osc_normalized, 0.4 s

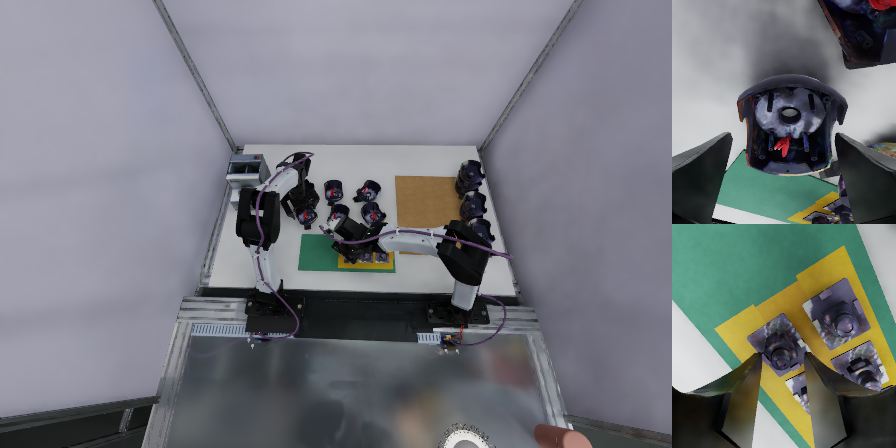R 190 53 40, 24 39 -89, 85 -52 0, 35. L 365 242 49, 16 11 -98, 55 -83 -1, 84. Camera -182 57 966, 47 5 -88, 4 -100 -3

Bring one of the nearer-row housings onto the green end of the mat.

[0.004, 0.000, 0.003, 0.000, 0.000, 0.000, 0.19, -0.002, 0.002, -0.027, 0.004, 0.013, 0.001, -0.94]
